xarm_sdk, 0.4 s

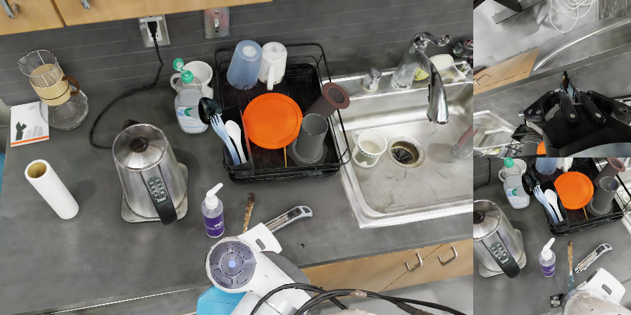R 334 203 50, 25 -9 -96, 38 93 2, 17. Camera 79 264 977, 49 -11 -86, -23 -97 0
arm.set_servo_cartesian([334.2, 202.8, 50.4, 179.1, 15.4, 157.6])
arm.set_gripper_position(166)

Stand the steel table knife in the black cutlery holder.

arm.set_servo_cartesian([331.4, 199.9, 54.6, 179.5, 15.6, 157.9])
arm.set_gripper_position(0)
